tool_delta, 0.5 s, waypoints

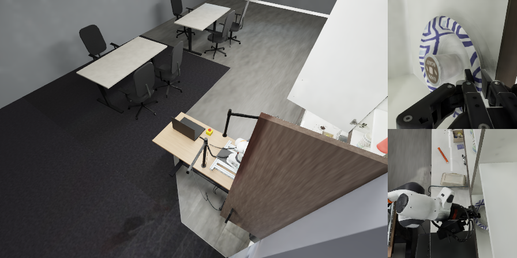R 953 1191 371, 69 57 -44, -48 82 31, 16. Camera 1880, 0 78 62, 100 0 0

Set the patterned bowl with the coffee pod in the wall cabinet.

R499503510500499499499
